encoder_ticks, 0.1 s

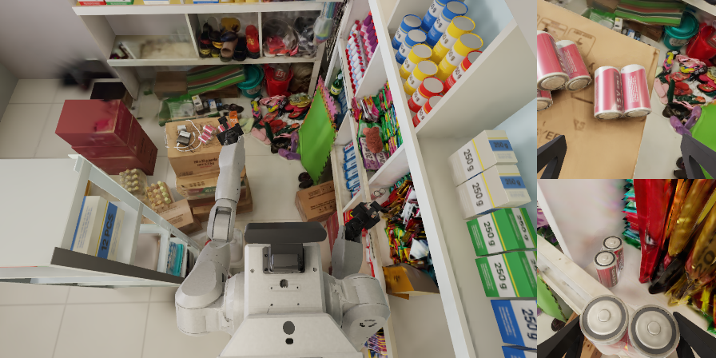R joints 27 1 -15 128 -26 -32 -44, 375 -454 142, 57 -67 -47, -77 -64 -1, 66. L joints 35 0 -6 -53 35 30 -37, 851 226 71, 69 25 -68, 45 -88 14, 88. Camera 16 44 1358, 39 -2 -92, -3 -100 1
2358,2063,1877,3501,1758,1681,1546,66,2445,2052,1976,1448,2450,2392,1629,88

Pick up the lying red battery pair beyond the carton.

2355,2065,1873,3499,1756,1678,1543,53,2445,2052,1976,1448,2450,2392,1629,89
